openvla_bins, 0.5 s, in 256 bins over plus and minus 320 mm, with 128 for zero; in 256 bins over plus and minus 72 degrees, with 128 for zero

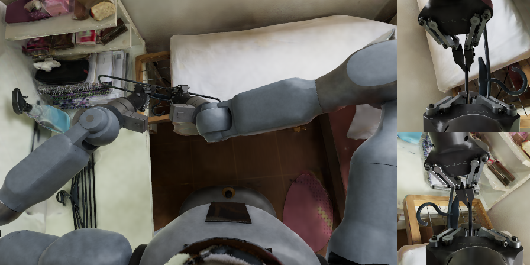R -106 -147 846, -50 -42 76, 20 -91 -37, 7. L -152 -157 849, 32 -49 81, -18 81 56, 6. Camera 869, -11 -23 -97

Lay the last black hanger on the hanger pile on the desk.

128 128 128 128 128 128 75 128 128 128 128 128 128 0
